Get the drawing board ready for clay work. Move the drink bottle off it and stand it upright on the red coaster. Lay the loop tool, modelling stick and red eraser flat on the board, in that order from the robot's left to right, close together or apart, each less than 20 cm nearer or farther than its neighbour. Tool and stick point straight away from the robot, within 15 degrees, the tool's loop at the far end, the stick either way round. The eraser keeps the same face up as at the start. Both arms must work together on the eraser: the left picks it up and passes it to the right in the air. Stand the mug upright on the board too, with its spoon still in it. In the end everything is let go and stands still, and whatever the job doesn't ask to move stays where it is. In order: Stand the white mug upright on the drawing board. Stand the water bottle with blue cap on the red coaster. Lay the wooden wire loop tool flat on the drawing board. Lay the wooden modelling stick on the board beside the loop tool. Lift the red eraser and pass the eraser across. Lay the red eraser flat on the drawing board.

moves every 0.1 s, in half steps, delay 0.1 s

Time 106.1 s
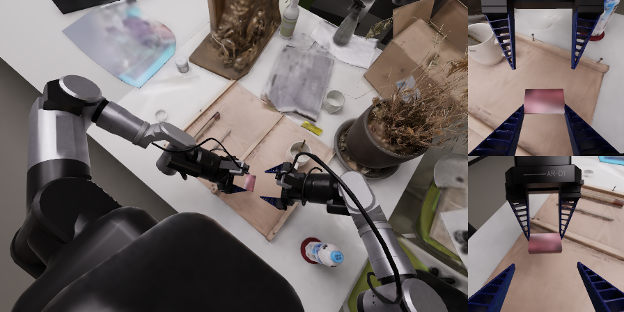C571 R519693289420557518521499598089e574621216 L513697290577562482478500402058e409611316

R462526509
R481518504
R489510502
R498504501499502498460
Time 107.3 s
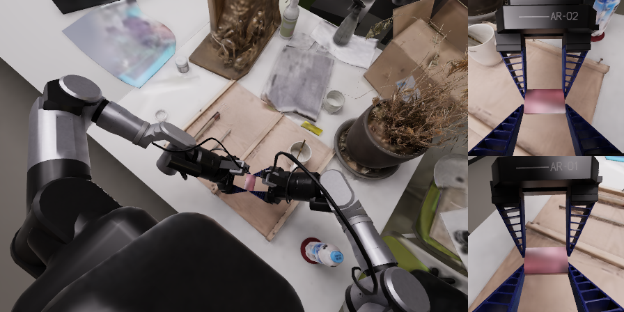C571 R515697290420558518521500598058e571623218 L513696290577562482478500402081e409611317

L499502498500500500506
hold
hold
hold
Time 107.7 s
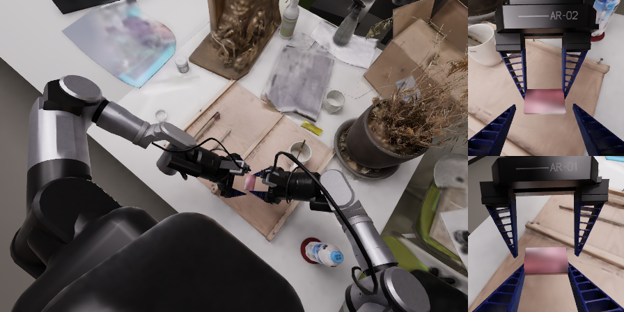C571 R515697290420558518521500598058e571624218 L513696290577562482478500402086e407611316

R501518504500510500490 L488492503500498500500
R501536512500518500490 L476482507500496500500
R501566526498526501490 L446472520499480498500
R499582549498532501490 L422466531499468496500
R500576536498522501490 L407482541499462496500
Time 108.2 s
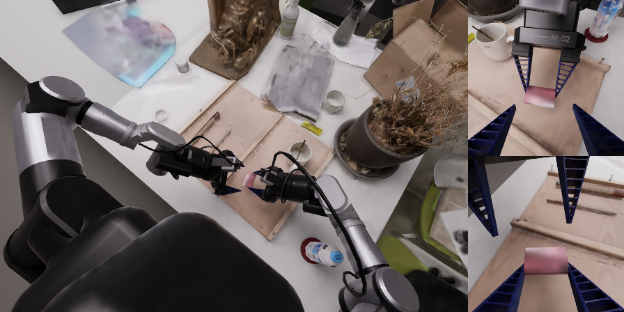C571 R514708297424557532539500592058e567629218 L503691294579560493490501400086e396609310

R505564521499510498490 L408496550498460494500
R505540511 L418510546498468497500
R502522503 L435516539499478498500
R503510501500502500522 L459514528500486500500
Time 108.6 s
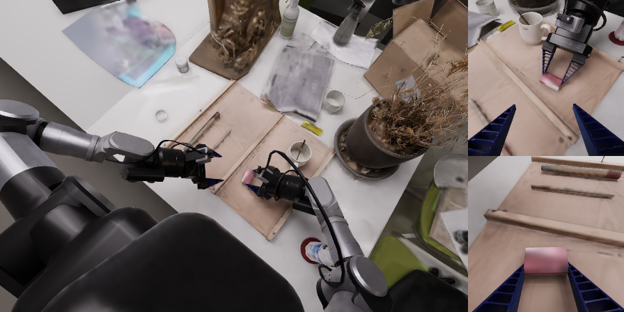C571 R515717300426558535542500591058e561634221 L487691304581557510512501401086e380608297

R501506497500502500522 L475510517498492501500
R502504499500502500518 L493502507
hold
hold
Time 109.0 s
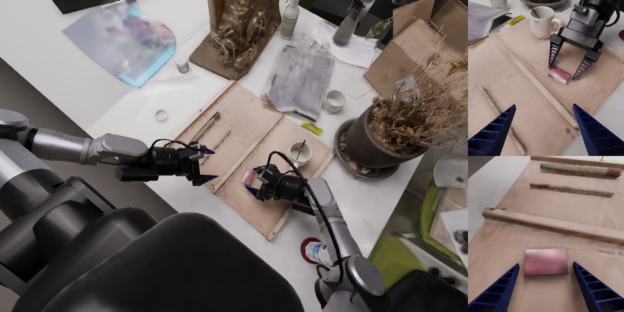C571 R515717300426558535543499590077e561634221 L484693306581558513516500401086e377608294

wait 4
R509492496
R518486490
R538470481
R552456474
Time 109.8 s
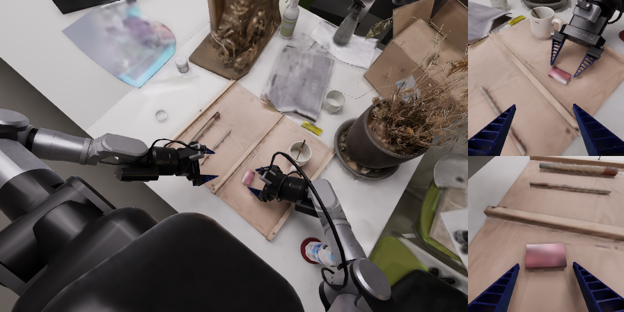C571 R519714298427558536544500590077e564632218 L485693306581558513516500401086e377608294

R559454472
R549454476
R533466485
R519480492
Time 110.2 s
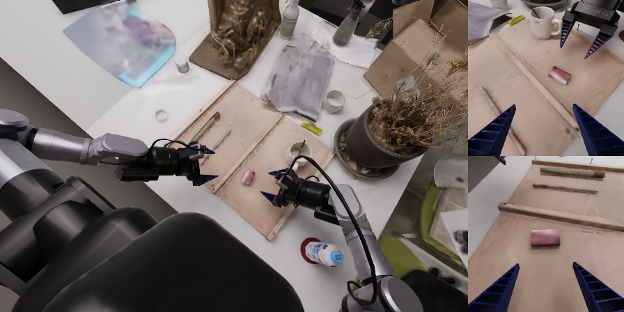C571 R530706293427558536544500590077e572627212 L485693306581558513516500401086e377608294

R505490497
R502494499
R498496501
hold
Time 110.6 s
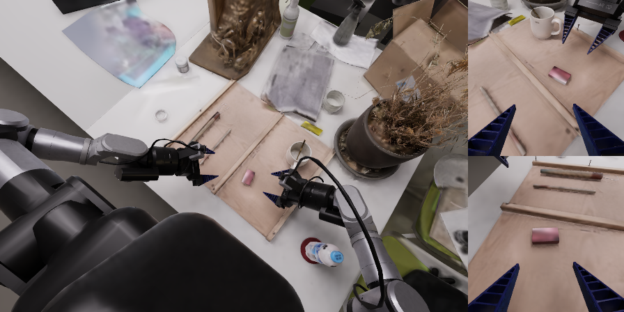C571 R531706292427558536544500590077e573626211 L484693306581558513516500401086e377608294

hold
hold
hold
hold
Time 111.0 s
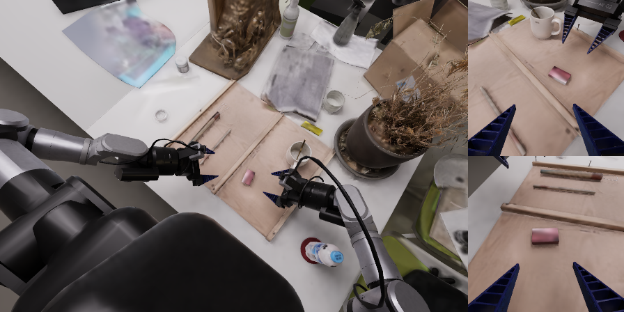C571 R531705292427558536543500590077e573626212 L484693306581558513516500401086e377608294

hold
hold
hold
hold
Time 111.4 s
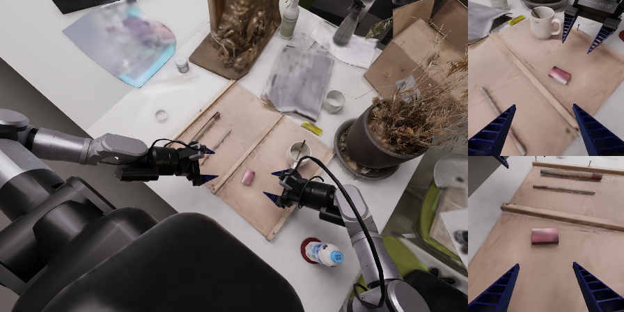C571 R531705292427558536543500590077e573626212 L484693306581558513516500401086e377608294

hold
hold
hold
hold
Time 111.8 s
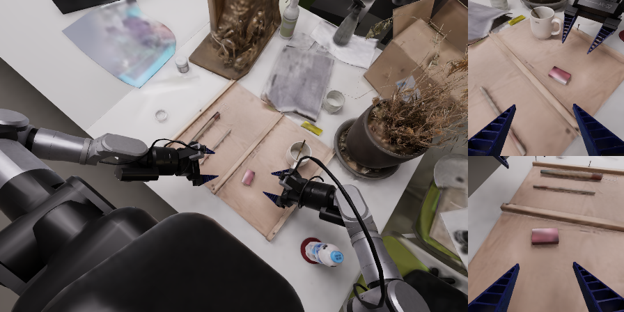C571 R531705292427558535543500590077e573626212 L484693306581558513516500401086e377608294

done
